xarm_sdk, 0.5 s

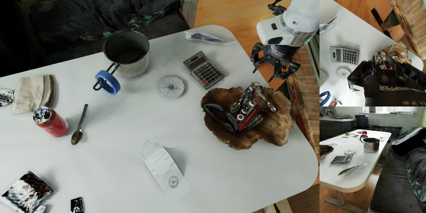R 334 89 118, -2 0 -100, -79 61 2, 54. Camera 640 525 680, 4 -46 -89, -100 -8 -1
arm.set_servo_cartesian([333.9, 88.8, 118.2, 179.1, -0.5, -127.7])
arm.set_gripper_position(515)

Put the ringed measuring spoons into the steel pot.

arm.set_servo_cartesian([328.9, 86.9, 95.5, 180.1, 0.3, -127.4])
arm.set_gripper_position(514)
